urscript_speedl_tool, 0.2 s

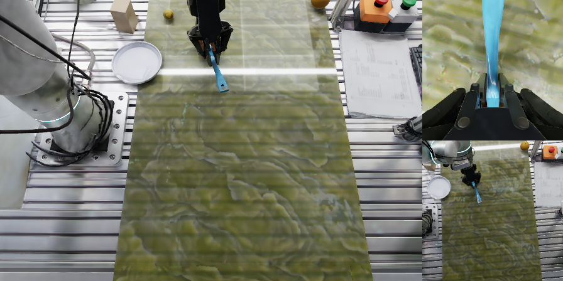R 0 681 510, 10 91 -39, -97 -1 -25, 15. Camera 721, -1 93 36, 100 1 0

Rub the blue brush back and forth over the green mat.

speedl(in_tool([0.060, -0.283, 0.033, 0.00, 0.00, 0.00]), a=5)
rq_move(255)
